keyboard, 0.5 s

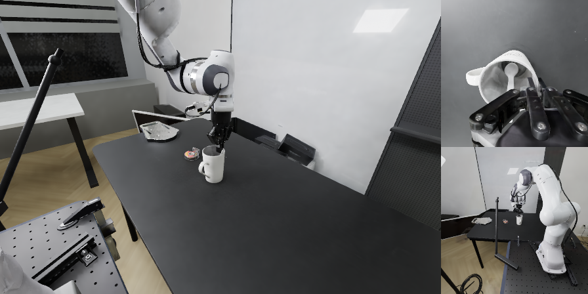R -2 398 717, -3 100 -5, 62 6 78, 10. Camera 518, 0 48 88, 100 0 0

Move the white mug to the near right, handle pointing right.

> r4 w1 x10
